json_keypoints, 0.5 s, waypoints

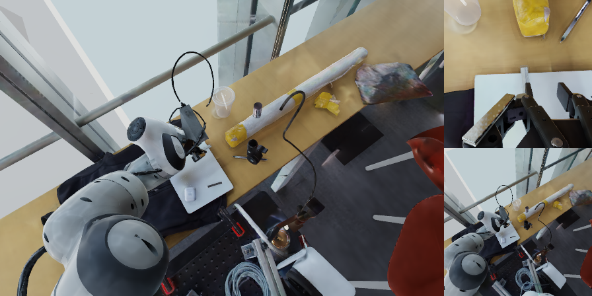R 606 -183 95, -4 -49 -87, -100 9 0, 39. Camera 231 -21 967, 34 -24 -91, -57 -82 0
{"arm": {"points": [611.4, -123.6, 199.6, 635.5, -185.3, 95.3, 577.2, -179.9, 95.1]}}

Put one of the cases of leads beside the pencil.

{"arm": {"points": [624.3, -109.0, 200.0, 652.5, -169.3, 96.0, 594.3, -168.7, 96.2]}}
